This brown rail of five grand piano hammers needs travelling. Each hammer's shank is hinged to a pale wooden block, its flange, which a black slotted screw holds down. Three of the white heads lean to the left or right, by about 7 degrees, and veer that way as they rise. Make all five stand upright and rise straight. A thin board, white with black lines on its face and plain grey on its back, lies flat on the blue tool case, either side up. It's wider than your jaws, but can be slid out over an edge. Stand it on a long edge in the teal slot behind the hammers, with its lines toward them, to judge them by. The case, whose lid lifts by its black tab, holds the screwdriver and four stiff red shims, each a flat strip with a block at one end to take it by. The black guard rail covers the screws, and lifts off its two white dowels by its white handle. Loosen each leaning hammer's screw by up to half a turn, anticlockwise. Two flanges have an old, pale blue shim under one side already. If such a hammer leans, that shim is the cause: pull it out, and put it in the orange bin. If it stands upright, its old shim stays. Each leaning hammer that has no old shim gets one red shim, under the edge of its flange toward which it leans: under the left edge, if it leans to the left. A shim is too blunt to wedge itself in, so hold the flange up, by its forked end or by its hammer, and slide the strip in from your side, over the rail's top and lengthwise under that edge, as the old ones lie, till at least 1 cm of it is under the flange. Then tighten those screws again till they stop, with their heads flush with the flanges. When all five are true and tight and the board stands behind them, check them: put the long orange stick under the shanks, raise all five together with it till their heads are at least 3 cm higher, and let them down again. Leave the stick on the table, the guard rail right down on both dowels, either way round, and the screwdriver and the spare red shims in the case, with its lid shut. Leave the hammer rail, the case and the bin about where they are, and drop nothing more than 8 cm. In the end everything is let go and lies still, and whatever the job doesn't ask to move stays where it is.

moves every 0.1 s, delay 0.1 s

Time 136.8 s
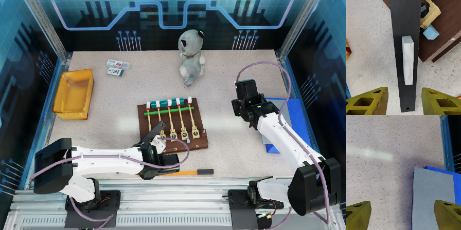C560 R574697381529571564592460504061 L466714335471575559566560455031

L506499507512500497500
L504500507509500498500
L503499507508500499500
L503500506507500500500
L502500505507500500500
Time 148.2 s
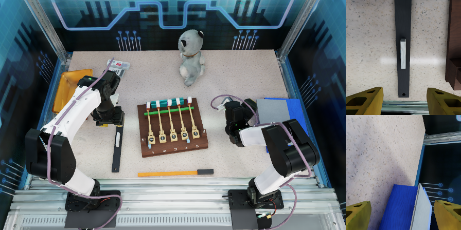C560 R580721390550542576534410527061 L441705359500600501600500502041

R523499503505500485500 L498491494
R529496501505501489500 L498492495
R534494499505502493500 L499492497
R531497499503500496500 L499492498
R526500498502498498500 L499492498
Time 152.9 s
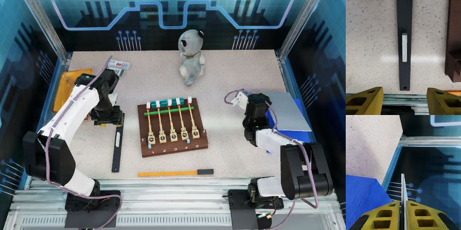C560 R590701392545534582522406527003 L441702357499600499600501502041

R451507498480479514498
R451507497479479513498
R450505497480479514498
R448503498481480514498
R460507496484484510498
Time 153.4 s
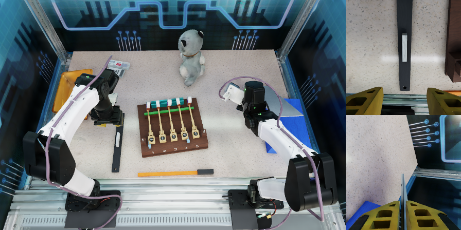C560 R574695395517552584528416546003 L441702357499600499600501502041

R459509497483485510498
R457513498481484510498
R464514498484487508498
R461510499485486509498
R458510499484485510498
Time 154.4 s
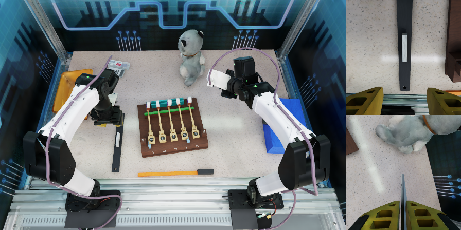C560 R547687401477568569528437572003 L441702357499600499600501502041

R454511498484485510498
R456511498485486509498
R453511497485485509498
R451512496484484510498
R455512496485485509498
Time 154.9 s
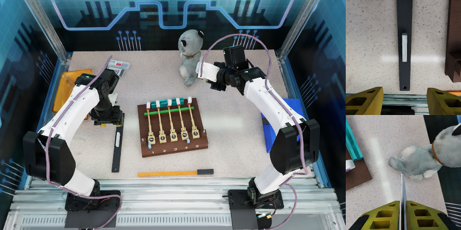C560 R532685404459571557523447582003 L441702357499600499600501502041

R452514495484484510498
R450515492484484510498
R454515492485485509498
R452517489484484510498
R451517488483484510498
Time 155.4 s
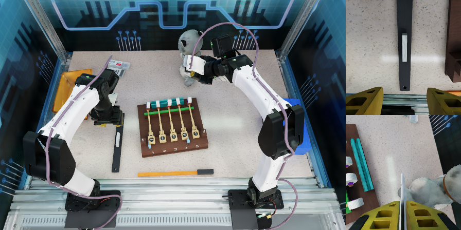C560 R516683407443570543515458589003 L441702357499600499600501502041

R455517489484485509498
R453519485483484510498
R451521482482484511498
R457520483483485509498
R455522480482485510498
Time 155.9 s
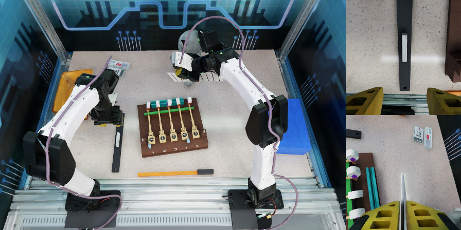C560 R500684407429565526505469595003 L441702357499600499600501502041

R454522477481484510498
R459522478482485509498
R461523477483486509498
R467523477483487507498
R470521478484489507498
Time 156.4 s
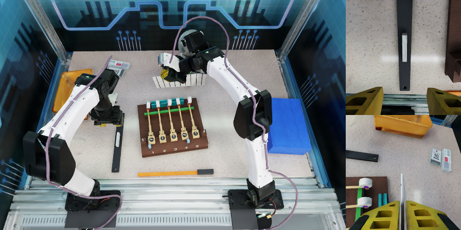C560 R486686404419559508494480598003 L441702357499600499600501502041

R474518481486490506498
R480522482486492504498
R483523485488493502498
R486525487489494501498
R487525487490494501498
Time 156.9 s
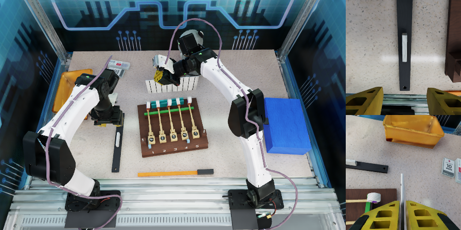C560 R480688402416554498489487599003 L441702357499600499600501502041

R489525487490494500498
R490525488490495500498
R491526489491495500498
R492525488491495499498
R492523488492495499498
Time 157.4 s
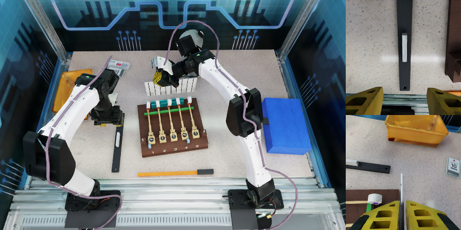C560 R479691402416554496488489599003 L441702357499600499600501502041

R492522488492496500498
R492520488492496500498
R492520488492496500498
R492520488492495500498
R494519489493496499498
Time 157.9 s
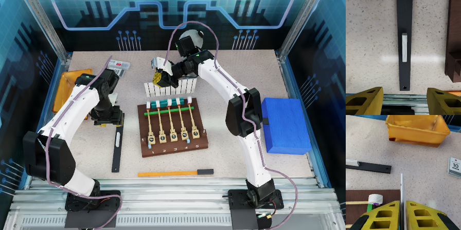C560 R479692401416553494487491599003 L441702357499600499600501502041

R497515492494497499498
R500506495497499499498
R502501496
R502501497
R502501498
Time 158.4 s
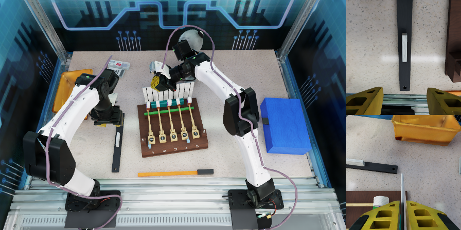C560 R477696399416553489485496599003 L441702357499600499600501502041

R502501498
R502501499
R501501498
R502501499
R502501499
R502501499
R501501499
R501501499
R501503499
R500505498499500499498
R500507499
R500509500498500498498
R500512500497500498498
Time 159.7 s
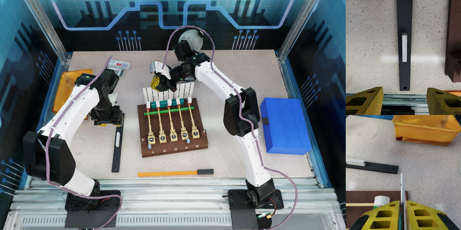C560 R477696399416553489484495599003 L441702358499600499600501502041

R499514500497500498498
R499516501497500498498
R499519501496500497498
R499521501496500497498
R499523502495500497498
R499526502495500497498
R498528502495500497498
R498530503495500497498
R498533503494500496498
R498535503494500496498
R498537504494500496498
R500500500500500500498
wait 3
R500504500
R499505501
R499507501499500499498
R499510501
R499512502498500499498
R499515502497500498498
R499518503497500498498
R498521503497500498498
R498521503497500498498
R498524504496500498498
R498527504495500497498
R498527504495500497498
R497530505495500497498
R497533505495500497498
R497533504495500497498
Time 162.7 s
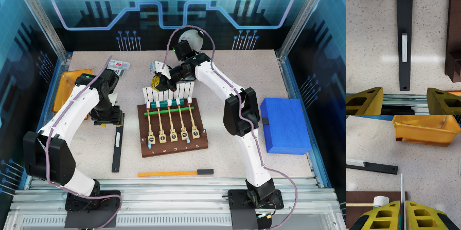C560 R477696399415552489484495599003 L441702358499600499600501502041

R497536505494500496498
R497539505494500496498
R497539504494500496498
R497542503494500494498
R497545504493501494498
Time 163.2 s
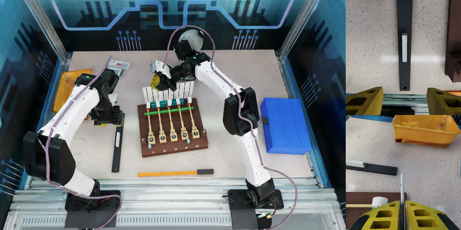C560 R477696400415551488484495599003 L441702358499600499600501502041

R497545504493501494498
R500500500500500500498
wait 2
R500502500
R500504500
R499506501
R499508501498500499499
R499511501
R499513502
R499516502497500498499
R498517502497500498499
R498519503497500498499
R498522503496500498499
R498523503496500498499
R498526504496500497498
R497529504495500497498
R497529504495500497499
R497532504495500497499
R497535504494500496499
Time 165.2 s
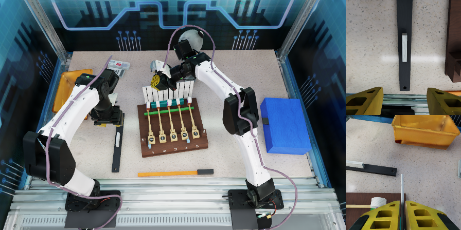C560 R477696400414550488483495599003 L441702358499600499600501502041

R497536504494500496499
R497539505494500496499
R497542504494500495499
R500500500500500500499
hold
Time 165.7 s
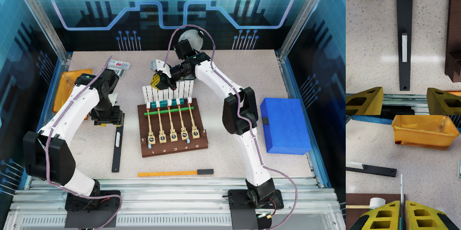C560 R477696401414549488483495598003 L441702358499600499600501502041

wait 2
R500499500
R500496499501500500499
R501492498
R501488498502500501499
R501485497
R501482497503500501498
R501482498503500501498
R501482498503500501498
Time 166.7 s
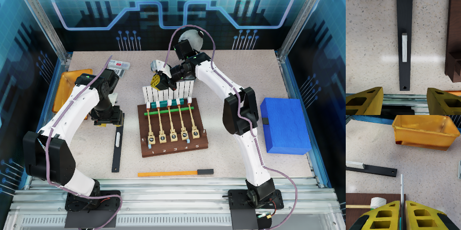C560 R477696400414549487483495598003 L441702358499600499600501502041

R501484496502500501498
R501487494501500500498
R501486494
R500488494500501500498
R499488494
R499488495500501500498
R499487496
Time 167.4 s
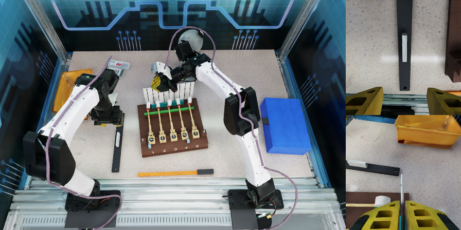C560 R477697399414549487482496598003 L441702358499600499600501502041

R498487496
R498487496
R498487496
R498487496
R499487497
R499488497
R500488497
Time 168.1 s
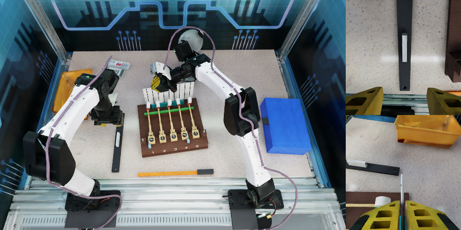C560 R477696398415551487483496598003 L441702358499600499600501502041

R500490498
R500491498
R499492501502499503499
R498492507506499504499
R499492509507499504499
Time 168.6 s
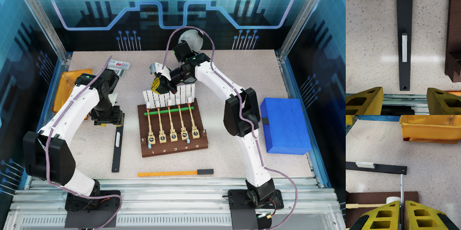C560 R477696395416552484484504599003 L441702358499600499600501502041

R499492509507499504499
R499492509507499504499
R498495507506499503499
R499497505505500502499
R500499504504500501499
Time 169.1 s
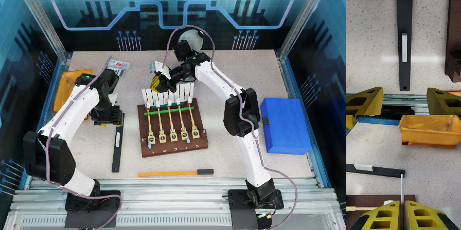C560 R476694396415550485483500598003 L441702358499600499600501502041

R501500502
R502503501
R502504500
R502505500
R502505500
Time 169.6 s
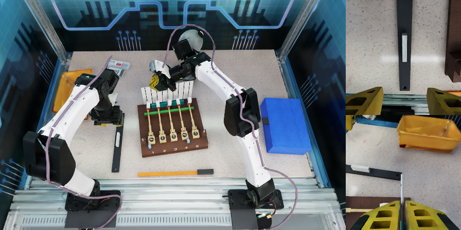C560 R476693397414549486482496598003 L441702358499600499600501502041

R502505500
R502505500
R502504499
R501503499
R500504500
R500504501
R500506502499500499498
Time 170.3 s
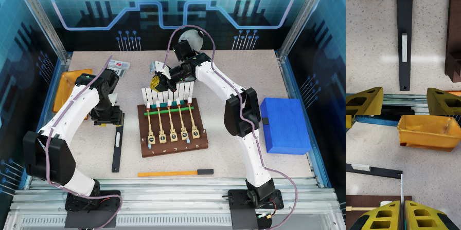C560 R476694397414550486482497598003 L441702358499600499600501502041

R499507502
R499509502498500499498
R499511503
R499513503
R498516503497500498498
R498518503497500498498
R498520504497500498498
R498523504497500498498
R498525504496500498498
R497527504496500497498
R497530504496500497498
R497532505495500497498
R497534505495500497498
R497536505495500497498
R497536505495500497498
R497536505495500497498
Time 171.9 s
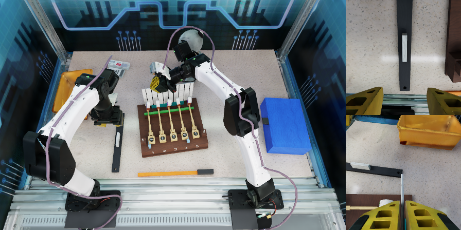C560 R476696397415550486482498598003 L441702358499600499600501502041

R498537504494500497498
R498539504494500496498
R497542505494500496498
R497544504494500496498
R500500500500500500498
hold
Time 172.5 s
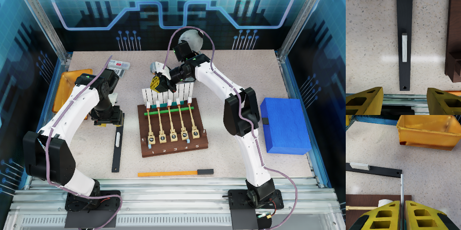C560 R476696397414549486482498598003 L441702358499600499600501502041

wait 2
R500502501
R500503503
R499503504500500500498
R499503505
R499504507501500501498
R499504508
R499505508
R498506509
R497506508
R496506507
R497509506
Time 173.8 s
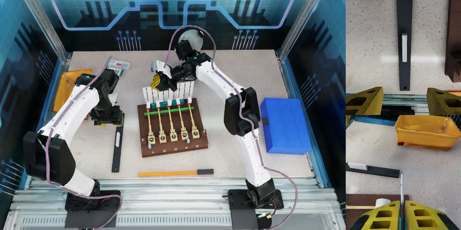C560 R477695399414549487483496598003 L441702358499600499600501502041

R497511505
R497511505
R497511505
R497512504
R499513502
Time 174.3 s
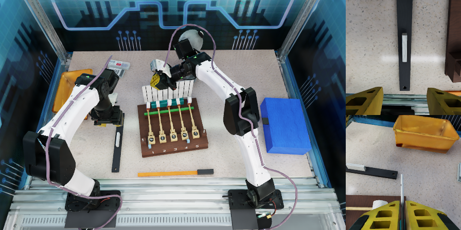C560 R476694400413548487483495598003 L441702358499600499600501502041

R499509500
R500505500
R500506499
R500505499
R500505499
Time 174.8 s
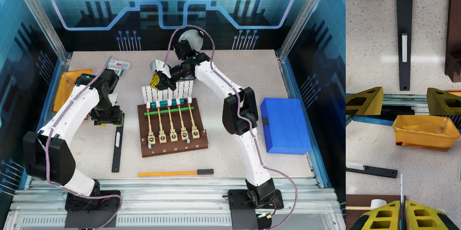C560 R476696400413548487482495598003 L441702358499600499600501502041

R500505499
R500505499
R500505499
R500505499
R500505499
R500505499
R500505499
R500505499
R500504499
R500504500
R500506500
R500508500
R500510500499500498498
R500513500
R500516501498500497498
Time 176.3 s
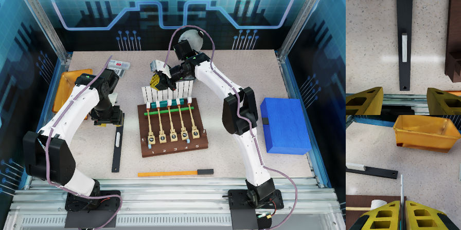C560 R476696400413547486482496598003 L441702358499600499600501502041

R499519501497501497498
R499519501498501496498
R500522501498501495498
R500525502497502495499
R500526503497502494499
